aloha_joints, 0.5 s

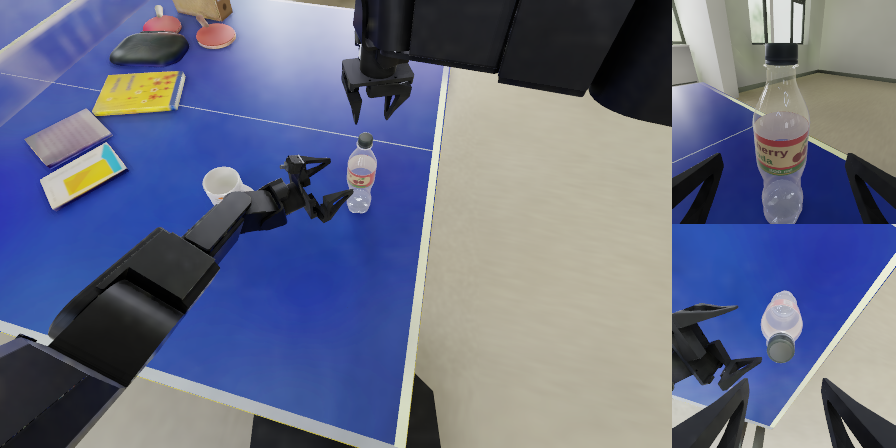R joints -80 9 96 -63 -96 -41 75, 665 -36 297, -1 1 -100, 21 -98 -2, 55. L joints 30 -13 -35 47 10 -40 28, 630 27 162, 50 -87 0, -87 -50 0, 95. Torso joints 0. Base. Camera 219 23 668, 50 1 -86, 1 -100 -1
[0.516, -0.235, -0.614, 0.827, 0.167, -0.706, 0.490, 0.95, -1.404, 0.164, 1.675, -1.102, -1.674, -0.721, 1.304, 0.55, 0.000, 0.000, 0.000, 0.000]

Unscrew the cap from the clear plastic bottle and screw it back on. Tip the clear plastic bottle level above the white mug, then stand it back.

[0.493, -0.265, -0.601, 0.878, 0.185, -0.717, 0.470, 0.96, -1.404, 0.164, 1.675, -1.102, -1.674, -0.721, 1.304, 0.56, 0.000, 0.000, 0.000, 0.000]
